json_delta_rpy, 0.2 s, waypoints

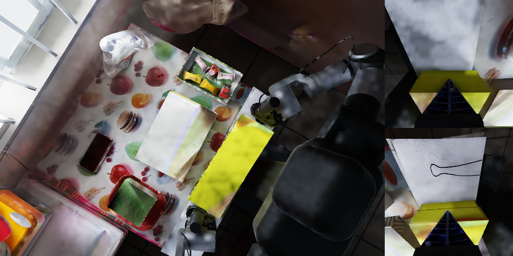R 151 -203 55, 0 14 -99, -100 5 0, 0. L 168 226 53, -2 -14 -99, 100 -4 -1, 0. Camera 330 31 1302, 4 -6 -100, -86 -51 0

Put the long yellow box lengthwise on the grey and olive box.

{"right": {"position": {"x": 6.6, "y": 11.7, "z": 26.7}, "rotation": {"roll": 2.0, "pitch": -0.5, "yaw": 0.5}}, "left": {"position": {"x": 3.8, "y": -13.2, "z": 27.6}, "rotation": {"roll": -2.0, "pitch": -0.6, "yaw": -0.4}}}
